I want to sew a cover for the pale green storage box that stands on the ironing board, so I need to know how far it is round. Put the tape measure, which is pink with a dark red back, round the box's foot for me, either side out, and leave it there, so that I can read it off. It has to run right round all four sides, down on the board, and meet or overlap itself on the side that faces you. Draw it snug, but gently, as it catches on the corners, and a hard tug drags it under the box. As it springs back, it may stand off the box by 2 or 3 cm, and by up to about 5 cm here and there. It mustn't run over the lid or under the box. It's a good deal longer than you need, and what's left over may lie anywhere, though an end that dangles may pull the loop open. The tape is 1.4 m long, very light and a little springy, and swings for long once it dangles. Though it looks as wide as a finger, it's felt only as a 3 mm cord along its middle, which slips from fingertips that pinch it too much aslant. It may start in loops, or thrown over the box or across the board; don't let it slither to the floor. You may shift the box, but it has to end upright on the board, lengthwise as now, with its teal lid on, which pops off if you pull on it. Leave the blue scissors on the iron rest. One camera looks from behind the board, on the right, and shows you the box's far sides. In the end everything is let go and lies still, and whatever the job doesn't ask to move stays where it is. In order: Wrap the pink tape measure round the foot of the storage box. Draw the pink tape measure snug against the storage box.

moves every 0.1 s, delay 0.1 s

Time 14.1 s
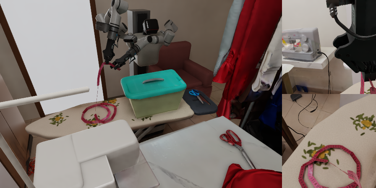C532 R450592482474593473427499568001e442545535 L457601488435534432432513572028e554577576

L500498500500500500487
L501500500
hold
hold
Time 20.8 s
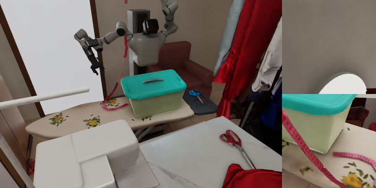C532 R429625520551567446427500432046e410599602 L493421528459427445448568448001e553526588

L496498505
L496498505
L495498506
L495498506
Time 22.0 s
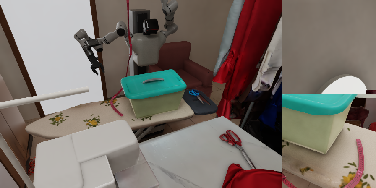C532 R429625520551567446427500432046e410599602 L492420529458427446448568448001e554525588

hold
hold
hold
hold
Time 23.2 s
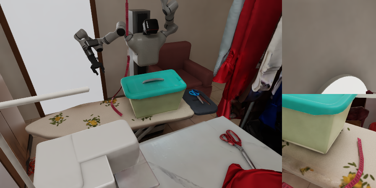C532 R429625520551567446427500432046e410599602 L492420529458427446448568448001e554525588

hold
hold
hold
hold
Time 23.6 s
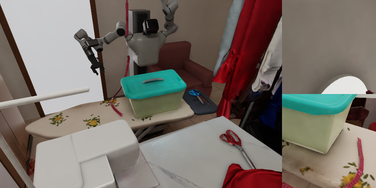C532 R429625520551567446427500432046e410599602 L492420529458427446448568448001e554525588

hold
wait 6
R502503500498497501500
R505506501495493501500
R511514503490485503500
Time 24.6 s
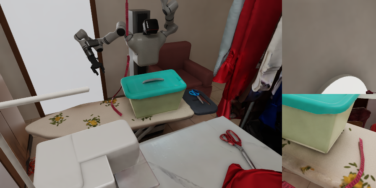C532 R430627521552566446431496428046e411601601 L492420529458427446448568448001e554525588

R516519504486478504500
R518522505484476504500
R518523504483476505500
R519524505484476505500
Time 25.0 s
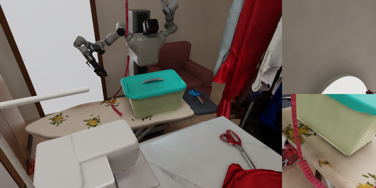C532 R436635523565559452461472412046e414605599 L492420529458427446448568448001e554525588

R519523505484475504500
R518522505484475504500
R517521504485476505500
R512515502489483504500
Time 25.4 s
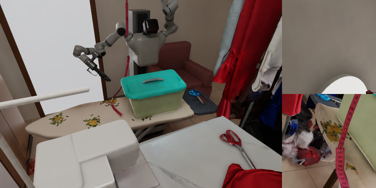C532 R444645525577553465496449414046e415606594 L492420529458427446448568448001e554525588

R507509501493489503500e496495494
R503504500497495501500e496495499
R499500498
hold
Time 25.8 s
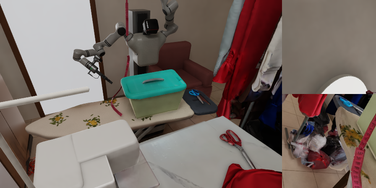C532 R446648526579553469505444417046e415606591 L492420529458427446448568448001e554525588

hold
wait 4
R511502497498499501500
R523504494496498502500
R534509492495497502496
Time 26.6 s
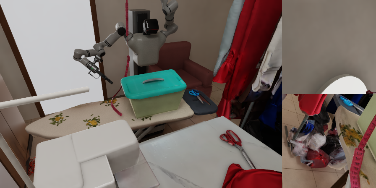C532 R450648524578553468507441419046e417608592 L492420529458427446448568448001e554525588

R538512490495497502500
R536514489497498501492
R531515489499499500494
R523513491500500500494
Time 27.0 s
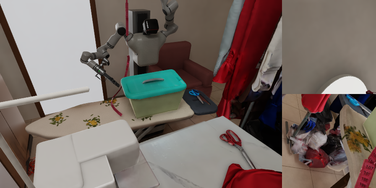C532 R463654520578554468511438423038e423614592 L492420529458427446448568448001e554525588

R518510493
R510505497500500499480
R505501499500500499481
R501500500500500500488
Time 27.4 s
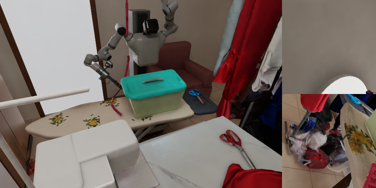C532 R467656519578554468511438423018e426616592 L492420529458427446448568448001e554525588

hold
hold
hold
hold
R501500499500500500484
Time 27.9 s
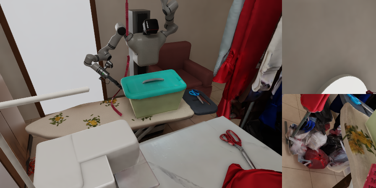C532 R468656519578554468511438423017e427616592 L492420529458427446448568448001e554525588

R501500499500500500484
R500500500500500500493
hold
hold
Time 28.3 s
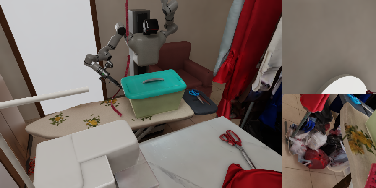C532 R468656519578554468511438423001e427616592 L492420529458427446448568448001e554525588

hold
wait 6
R497491498497502499500 L506504502500498500499
R494482495495504498500 L512507503500497500499
R489463491490507496500 L526516503502494500499
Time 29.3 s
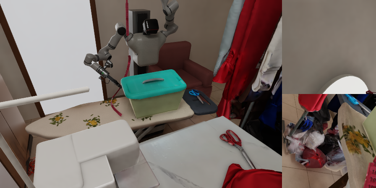C532 R466652517578552464508435425001e427616594 L494421531459426446449567446001e557527586

R484448488486510495500 L537523503503492500499
R480440486484512495500 L546526505503491500499
R479438485484513496500 L550528503504490500499
R478437485483513497500 L553530505504491500499
